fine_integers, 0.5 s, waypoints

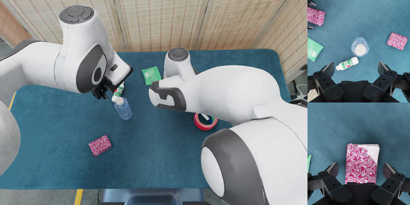R 586 -108 22, 0 0 -100, -81 -58 0, 85. L 517 121 251, 0 0 -100, -78 62 0, 85. Camera 213 -37 843, 38 2 -92, -1 -100 -3
58560,-10815,2164,27937,-14351,-4,8485,51745,12118,25081,-13603,28311,17,8495

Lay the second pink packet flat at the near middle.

58315,-10890,2490,27920,-14343,18,8500,51723,12131,25091,-13613,28322,44,8494
